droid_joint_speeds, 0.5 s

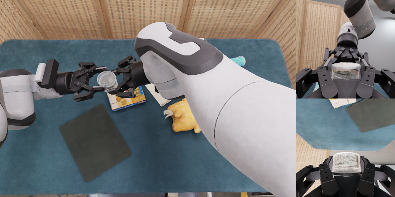R joints 16 6 8 -132 78 131 7, 464 109 241, -2 82 -58, -100 -5 -4, 53. L joints 7 26 14 -131 -83 65 107, 463 137 271, 5 -97 25, -100 -4 7, 56. Camera 167 -16 874, 36 1 -93, 4 -100 1

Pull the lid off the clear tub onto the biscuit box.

[-0.12, 0.05, -0.08, -0.12, 0.60, -0.01, -1.31, 0.83, -0.07, -0.26, 0.02, -0.16, -0.03, 0.45, -1.27, 0.81]
